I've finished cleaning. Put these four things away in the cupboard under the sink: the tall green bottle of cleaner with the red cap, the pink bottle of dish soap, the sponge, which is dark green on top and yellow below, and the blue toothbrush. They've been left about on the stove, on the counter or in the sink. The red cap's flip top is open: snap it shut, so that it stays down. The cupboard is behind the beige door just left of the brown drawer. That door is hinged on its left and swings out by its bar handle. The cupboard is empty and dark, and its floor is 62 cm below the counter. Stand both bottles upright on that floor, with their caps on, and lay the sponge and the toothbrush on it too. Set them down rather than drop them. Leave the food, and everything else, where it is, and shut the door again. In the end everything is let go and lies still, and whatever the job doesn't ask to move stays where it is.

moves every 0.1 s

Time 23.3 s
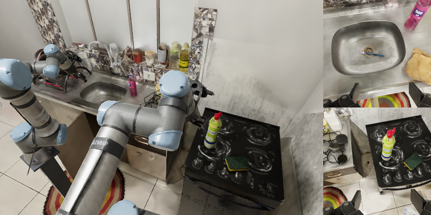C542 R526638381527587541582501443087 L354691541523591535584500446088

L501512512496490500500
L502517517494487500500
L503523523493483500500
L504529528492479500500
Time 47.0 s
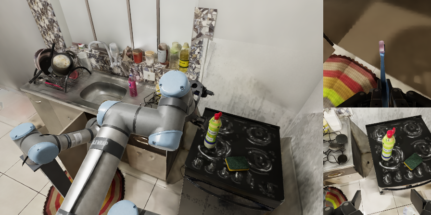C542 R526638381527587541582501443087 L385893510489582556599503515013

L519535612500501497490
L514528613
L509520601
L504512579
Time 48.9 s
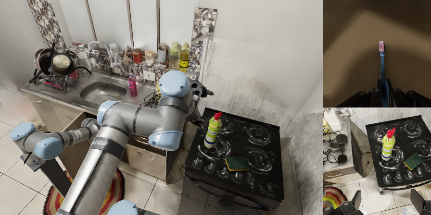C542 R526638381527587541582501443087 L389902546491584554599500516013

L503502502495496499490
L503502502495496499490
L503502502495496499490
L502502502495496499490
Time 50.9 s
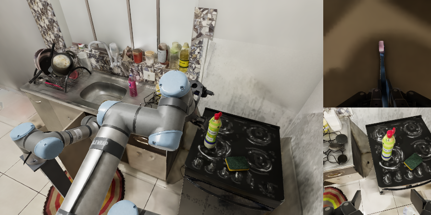C542 R526638381527587541582501443087 L390906547488591541596500527013

L500504500
L500504500
L500504500
L500503500
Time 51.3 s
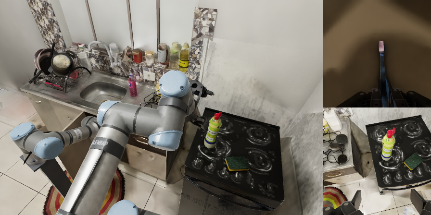C542 R526638381527587541582501443087 L390907547488591541596500527013

L500503501
L500503501
L500503501
L500503500
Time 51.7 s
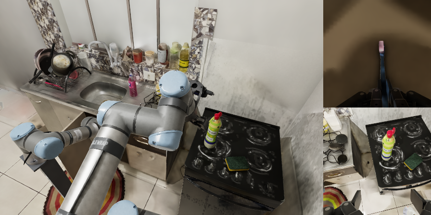C542 R526638381527587541582501443087 L390908547488591541596500527013

L500503500
L500503500
L500502500
L500502501
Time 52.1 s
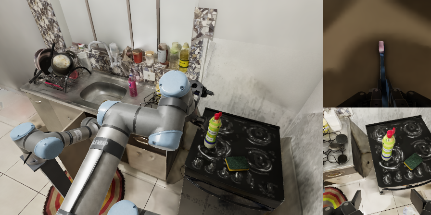C542 R526638381527587541582501443087 L390909547488591541596500527013

L500502501
L500503501
L500503500
L500503500
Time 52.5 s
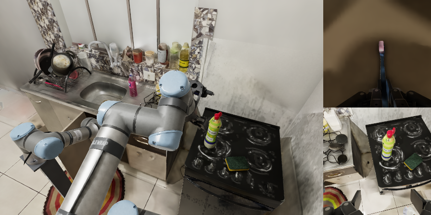C542 R526638381527587541582501443087 L391909547488590541596500527013

L500500500
L500500500
L500499499
L500498499
L500497500
L500497500
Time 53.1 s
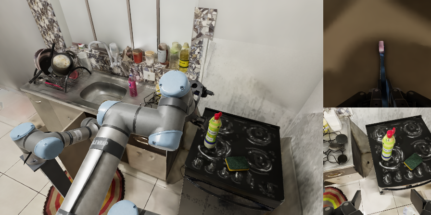C542 R526638381527587541582501443087 L390909547488591541596500527013

L500497501
L500497502500500500528
L501497502501500500528
L501497502501500500528
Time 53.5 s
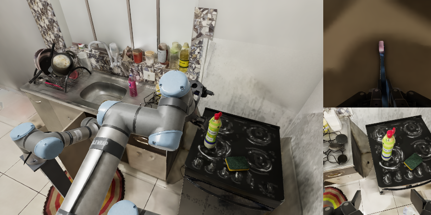C542 R526638381527587541582501443087 L390909547488591541596500527014

L501497502501500500528
L500490500503501501525
L500484498506502501510
L498476495510506502500
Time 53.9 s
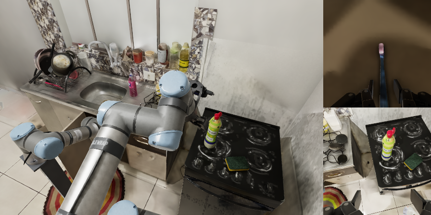C542 R526638381527587541582501443087 L390907547488589543596500527040

L497470493514509503500
L496468492517513504500
L495468492519515504500
L496476493515512503500
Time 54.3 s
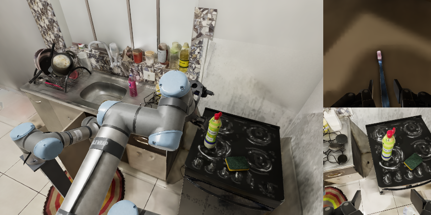C542 R526638381527587541582501443087 L390899546490583556598499518040

L496485493510509502500
L497493494505505501500
L498498495502503501500
L499500496
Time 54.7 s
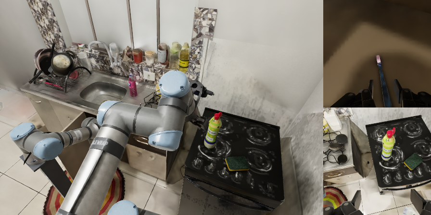C542 R526638381527587541582501443087 L389896545493579562599500512040

L499502497
L499502497
L499502498
L500502499
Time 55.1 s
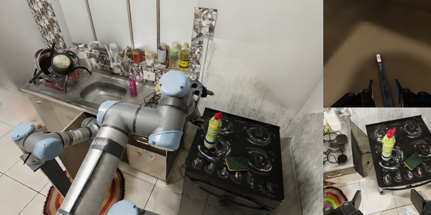C542 R526638381527587541582501443087 L389896545493579562599500511040

hold
hold
hold
hold
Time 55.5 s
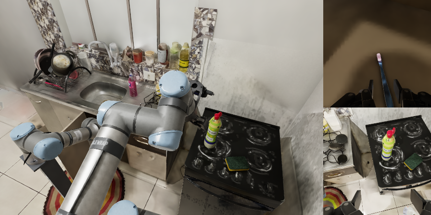C542 R526638381527587541582501443087 L389896545493579561599500511040

hold
L500498497
L500494487501500500500
L500487472503501500500
L499477456504502501500
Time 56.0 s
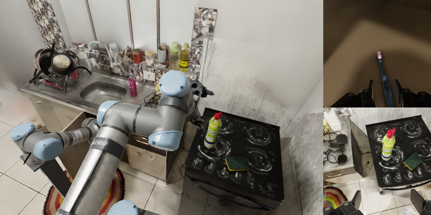C542 R526638381527587541582501443087 L389895541493578562599500511040

L498466440505503501500
L494455425506504501500
L490443415507505501500
L486431408508505501500
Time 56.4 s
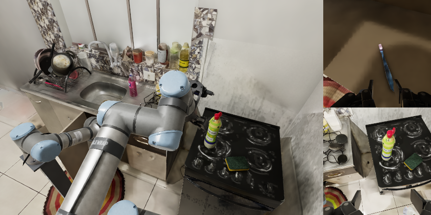C542 R526638381527587541582501443087 L388886525494575565600501508040

L482420406508505500500
L478412408508505500500
L476408414508505500500
L475408423507505500500
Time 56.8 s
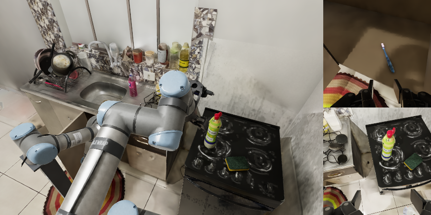C542 R526638381527587541582501443087 L383867502497571570600501504040

L477413434506505500500
L480425448505504499500
L485442462504503499500
L490461476503502499500
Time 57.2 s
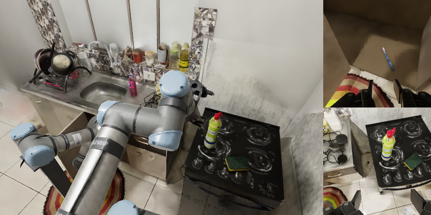C542 R526638381527587541582501443087 L378849489500568573600500501040

L494476487
L497487494
L499493498
L500496499
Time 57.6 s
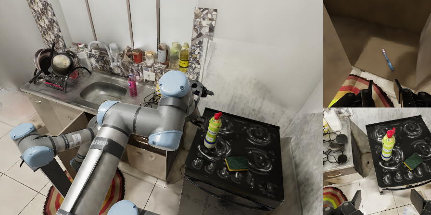C542 R526638381527587541582501443087 L377845486500567574600500500040

L500497500
L500497500
hold
hold
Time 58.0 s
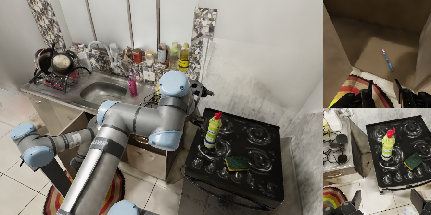C542 R526638381527587541582501443087 L377844486501567574600499500040

hold
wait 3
R502500501
R507501506498503502500
R516503512496506504500
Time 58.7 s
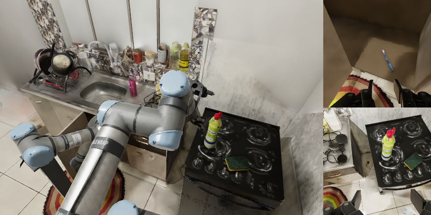C542 R527638382527587540582502442087 L377844486501567574600500500040

R527506520493510507500
R541512527491515510500
R555520534488519513500
R571530538487522516500
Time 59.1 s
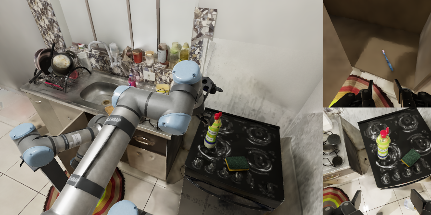C542 R535640388524592531575503434087 L377844486500567574600500500040

R586542538486526518500
R600557536485528521500
R613572529485531522500
R590560519489524518500
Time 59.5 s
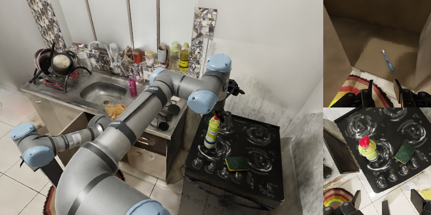C542 R557652397514598515558505418087 L377844486501567574600500500040

R596572511489525518500
R599583501489526519500
R579569498492520515500
R586582490492522517500
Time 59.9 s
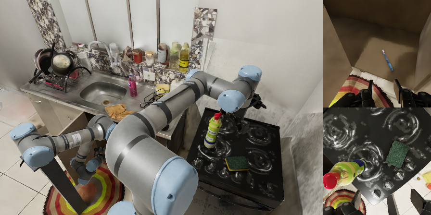C542 R579669399501600505539504408087 L377844486501567574600500500040

R587591482492523517500
R569574483494519514500
R570582476494520515500
R566584471494520515500
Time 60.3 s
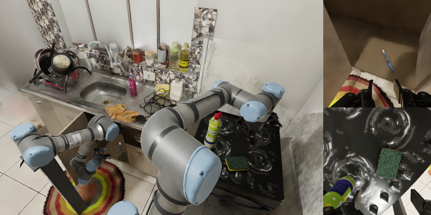C542 R597689395489599500523503403087 L377844486501567574600500500040

R563586467494520514500
R555580467495518513500
R542563472496514510500
R527543481498509507500
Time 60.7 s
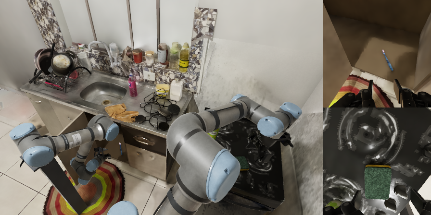C542 R611707387478598499508500400087 L377844486501567574600500500040

R516525488499505504500
R508514494500503502500
R504507497
R502504498
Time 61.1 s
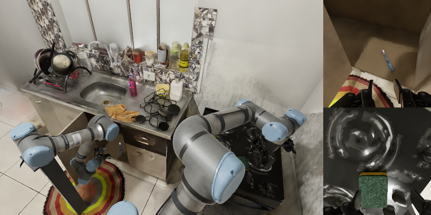C542 R613711385476597499505500400087 L377844486501567574600500500040

R501502499
hold
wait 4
R497502503
R494505507
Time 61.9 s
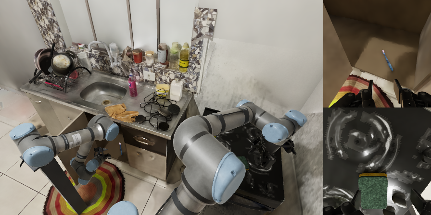C542 R614712385476597499504500400087 L377844486501567574600500500040

R492508510
R489510514
R488512515
R489510513
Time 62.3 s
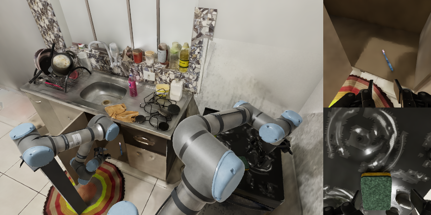C542 R611715388476597499504500400087 L377844486501567574600500500040

R489511512
R490512511
R490513510
R491512509
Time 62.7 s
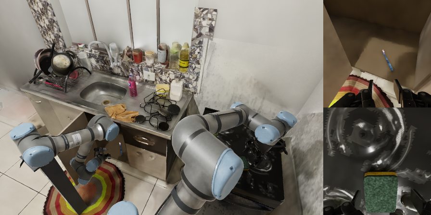C542 R609719390475597499504500400087 L377844486501567574600500500040

R493512507
R494512505
R495512503
R496512502
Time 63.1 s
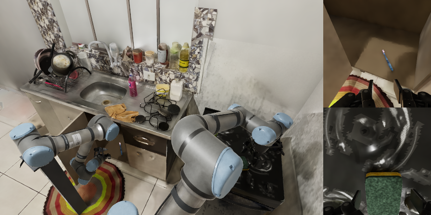C542 R607722391476597499504500400087 L377844486501567574600500500040

R496511502
R496511502
R497509501
R497509501
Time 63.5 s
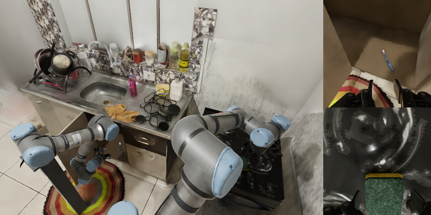C542 R607724391476597499504500400087 L377844486501567574600500500040

R498508501
R498507501
R498507501
R498506502
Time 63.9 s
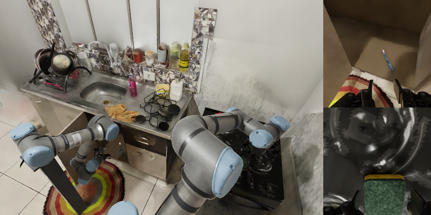C542 R606726391476597499504500400087 L377844486501567574600500500040

R498506502
R498505502
R498505501
R498504501
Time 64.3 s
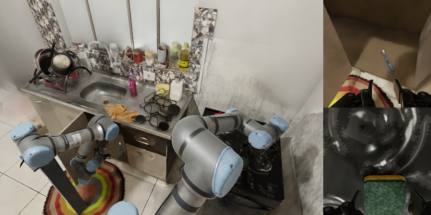C542 R606728391476597499504500400087 L377844486501567574600500500040

R498504501
R499504501
R499504501
R499504501
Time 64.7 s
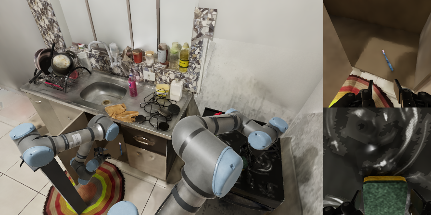C542 R606728391476597499504500400087 L377844486501567574600500500040

R499504502
R499504502
R499503502
R499503501
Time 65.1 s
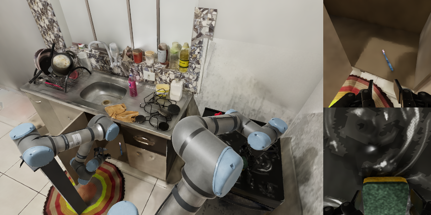C542 R606729391476597499504500400087 L377844486501567574600500500040

R498503501
R499502501500500500460
R499502501500500500460
R499501501500499500460
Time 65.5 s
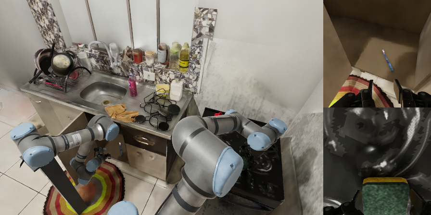C542 R605730391476597499504500400080 L377844486501567574600500500040

hold
R499500501500499500460
R499500501500499500460
R499500501499500500460
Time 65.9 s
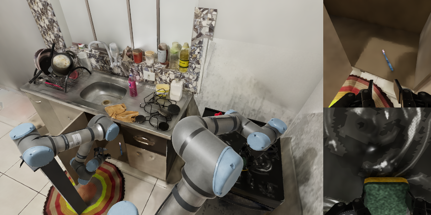C542 R605730391476597499505500400066 L377844486501567574600500500040

R499500501499500500460
hold
hold
hold
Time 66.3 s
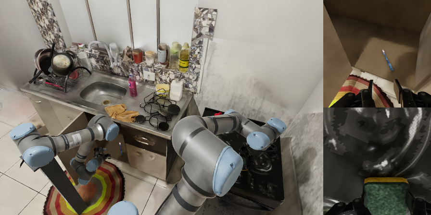C542 R605730391476597498505499400066 L377844486501567574600500500040

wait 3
R500489500
R500479500
R491461498
R483444498
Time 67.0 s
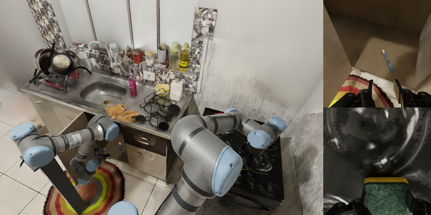C542 R604726391476597498504499400066 L377844486501567574600500500040

R471435496
R462431495
R453433494
R446435493
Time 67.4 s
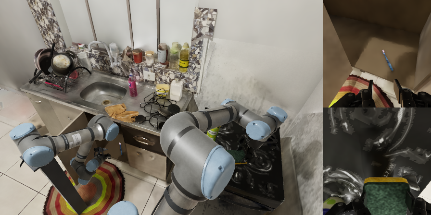C542 R596711390476597498504499400066 L377844486501567574600500500040

R441439492
R438441492
R435444491
R433446491
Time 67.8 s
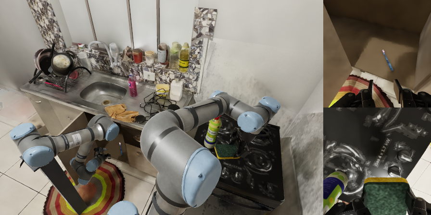C542 R582697389476597498504499400066 L377844486501567574600500500040

R448459493
R464472495
R479484497
R489492498
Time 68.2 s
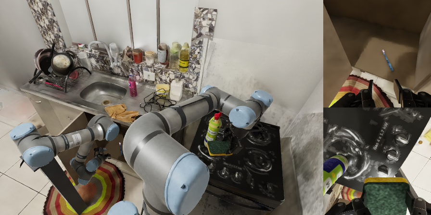C542 R572689387476597498504499400066 L377844486501567574600500500040

R495496499
R497498499
hold
hold
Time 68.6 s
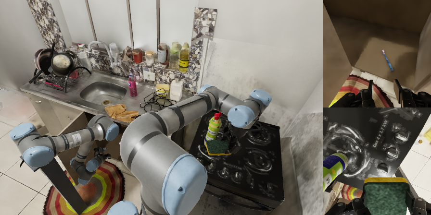C542 R571688387476597498505499400066 L377844486501567574600500500040

R502501500
R502501500
R502501500
R502501500
R502501500
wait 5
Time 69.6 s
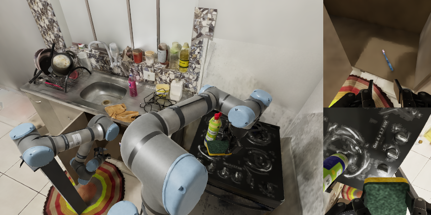C542 R571688387476597498505499400066 L377844486501567574600500500040

L508493495500502500540
L516485490499504500540
L531469481499508500540
L544456473498512501540
